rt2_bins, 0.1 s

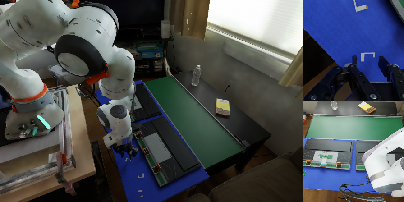R 298 -166 57, 0 0 -100, 78 -63 -1, 46. Camera 236 -642 856, 30 69 -66, 92 -40 0

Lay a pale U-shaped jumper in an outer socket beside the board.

0 128 128 128 128 128 128 124
